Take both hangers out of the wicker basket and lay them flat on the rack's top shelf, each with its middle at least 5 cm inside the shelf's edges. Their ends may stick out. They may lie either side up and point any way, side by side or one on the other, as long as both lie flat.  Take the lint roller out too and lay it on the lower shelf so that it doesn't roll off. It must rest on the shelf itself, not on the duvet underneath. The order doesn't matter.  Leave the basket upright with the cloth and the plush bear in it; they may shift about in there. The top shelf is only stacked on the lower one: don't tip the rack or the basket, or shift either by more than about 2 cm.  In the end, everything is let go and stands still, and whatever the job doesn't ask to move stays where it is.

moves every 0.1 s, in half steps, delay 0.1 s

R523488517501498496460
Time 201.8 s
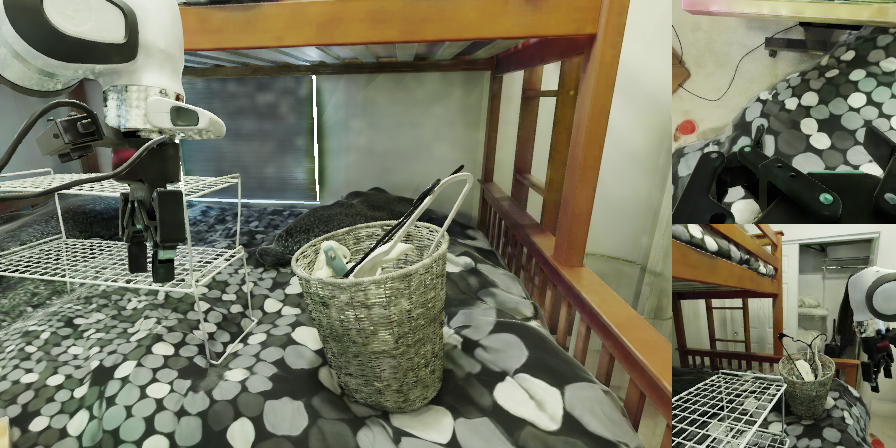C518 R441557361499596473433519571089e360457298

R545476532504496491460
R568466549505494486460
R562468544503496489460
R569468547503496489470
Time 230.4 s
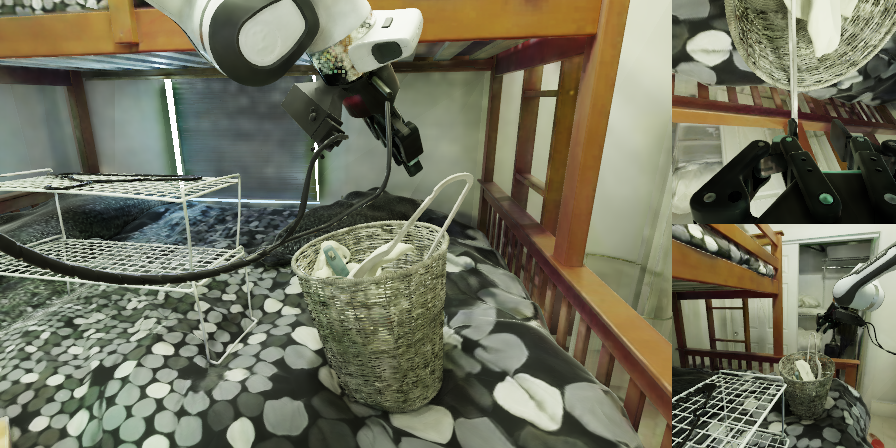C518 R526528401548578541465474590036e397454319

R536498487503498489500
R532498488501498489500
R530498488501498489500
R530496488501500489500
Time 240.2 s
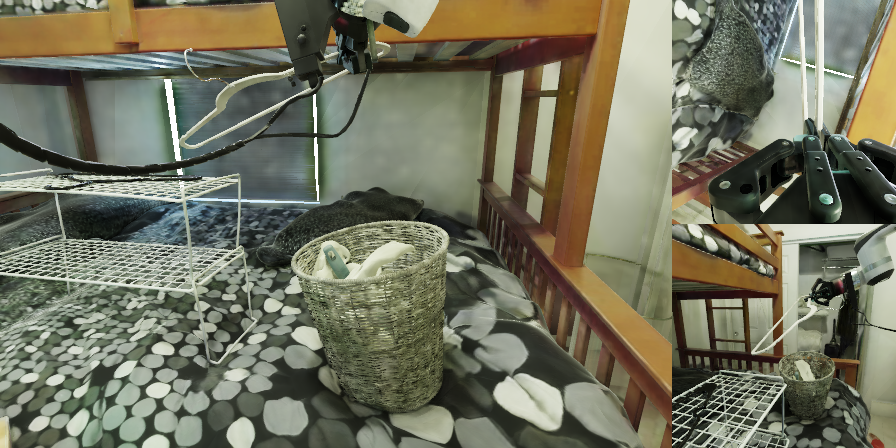C518 R501489423490537592476409534005e397454315

R462542555510494508495
R451546561513492509495
R463542552510496506495
R463546552507496504495
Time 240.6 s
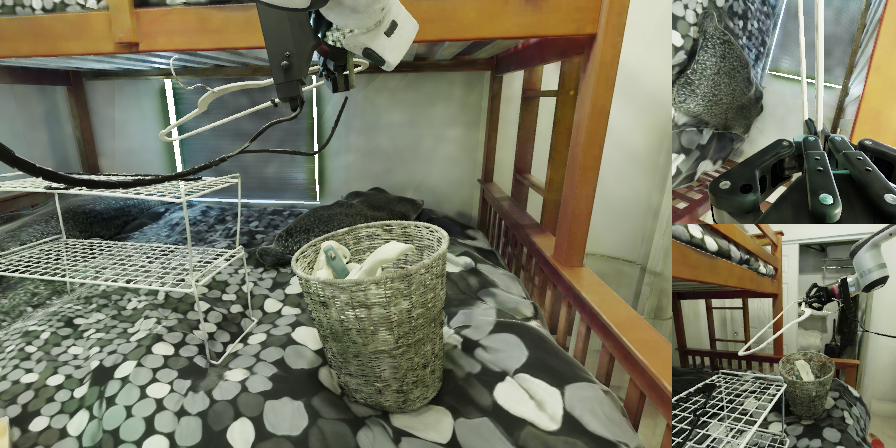C518 R492494430483531593480406528005e397454316

R461548553507498504495
R455552560507498504495
R467546551505500503495
R468548553505502503495
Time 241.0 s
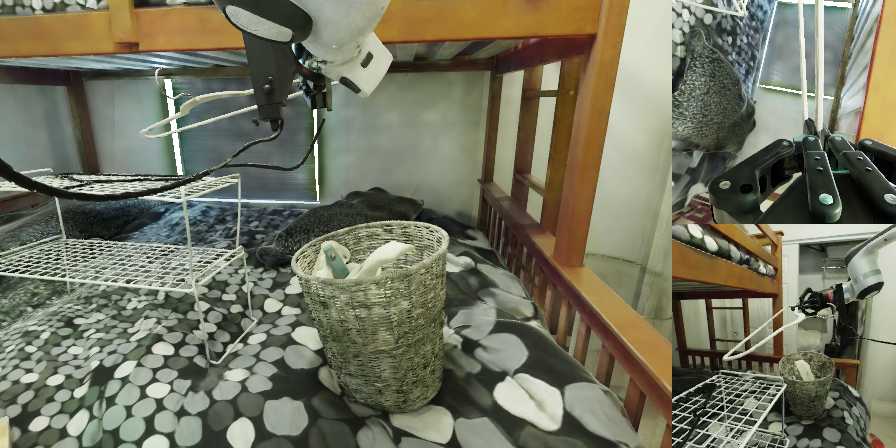C518 R483498436477527594484404523005e396454317

R468550555505504503495
R464556562505504503495
R474554552
R472556554502504501495
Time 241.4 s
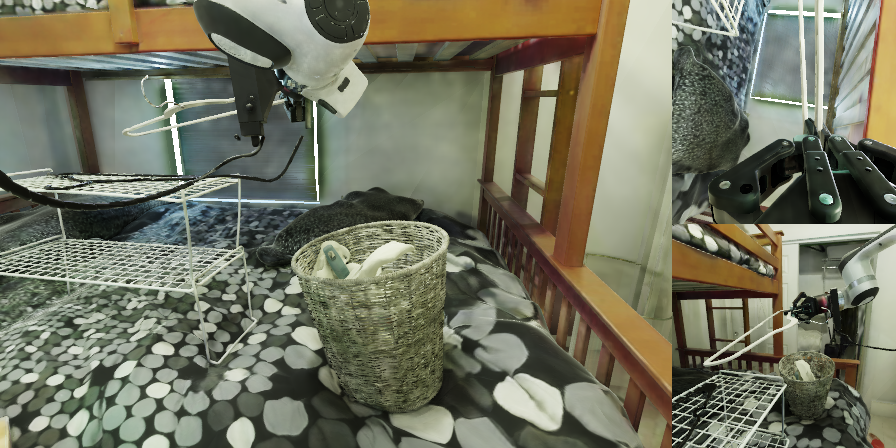C518 R474502443473522594487403520005e396454318

R471556557504504501495
R464560564505504503495
R476556553
R475560556500504502495
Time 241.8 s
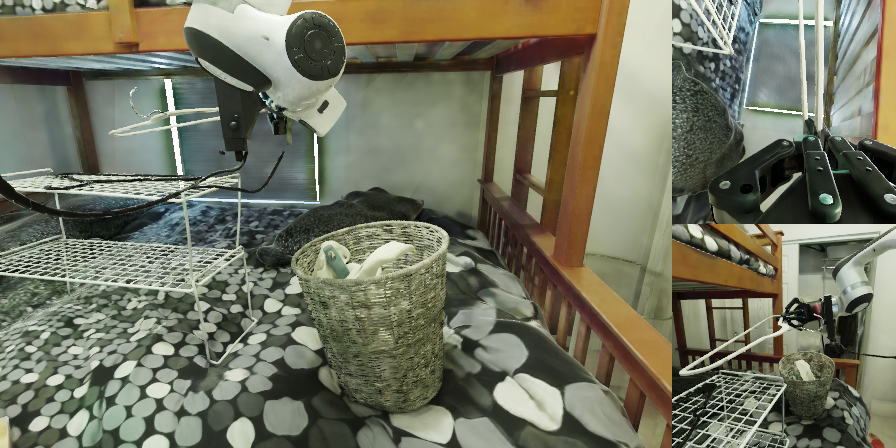C518 R466507450470518594491402516005e396454320

R471560559502504501495
R464562564502504501495
R474558554
R473560556500504502495
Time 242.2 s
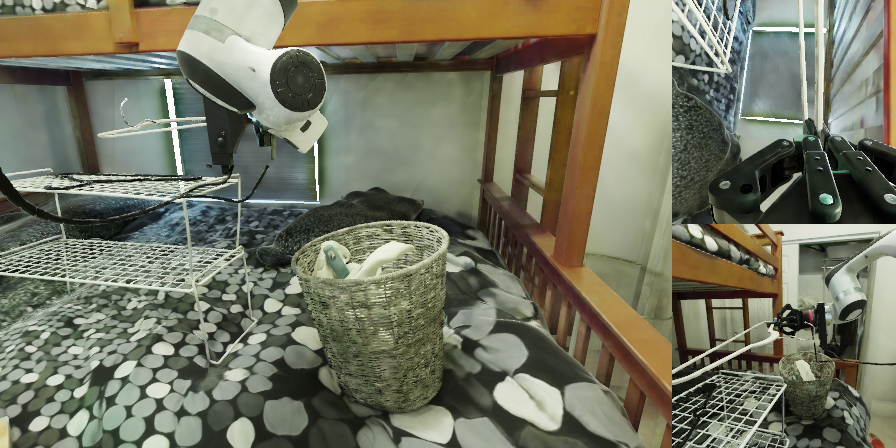C518 R458512457467514593494401513005e397454323

R469560559502504501495
R462564565503504503495
R472560554
R470568555500502502495
